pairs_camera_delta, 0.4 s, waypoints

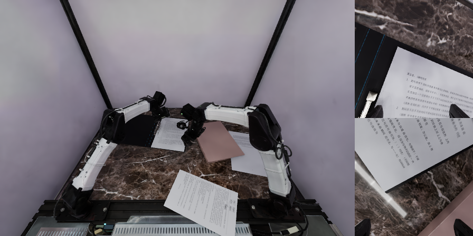R 79 129 767, -14 66 74, 63 -52 58, 91. L -97 -2 950, 25 34 91, 91 -41 -10, 69. Camera 675, -1 -76 -65

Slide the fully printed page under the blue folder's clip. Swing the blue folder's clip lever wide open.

R: position x=-47 y=+3 z=+25 rotation rx=-1.1 ry=-5.0 rz=-4.9 grip=+3 | L: position x=-7 y=-11 z=-20 rotation rx=-4.2 ry=-3.4 rz=-10.5 grip=+7
